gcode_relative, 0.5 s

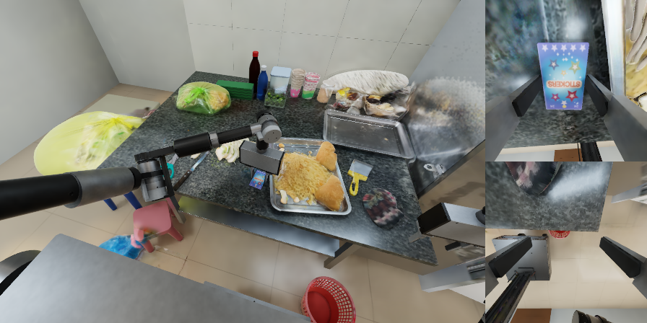R 464 -424 103, 3 -2 -100, 2 -100 2, 82. L 614 90 14, 0 0 -100, -14 -99 0, 50. Base. Head 16 50. Camera 141 20 658, 63 19 -75, 28 -96 0

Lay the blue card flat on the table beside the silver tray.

T2 G91 G1 X0.0 Y0.0 Z0.0 A0.0 B0.0 C0.0 S64.6
